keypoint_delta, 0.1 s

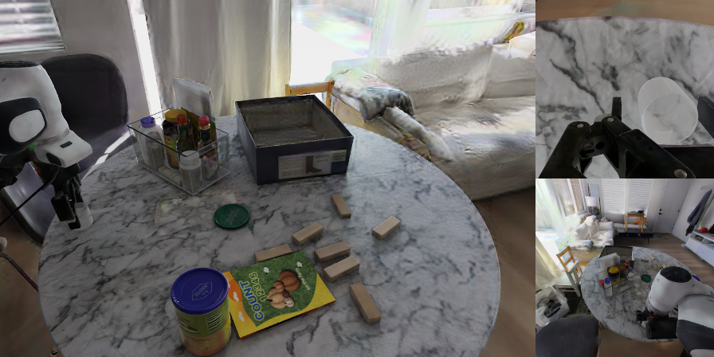R -428 540 600, 0 100 -2, -30 2 95, 72. Camera 573, 1 58 81, 100 -1 0

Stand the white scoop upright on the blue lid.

R500507502489501544513498466
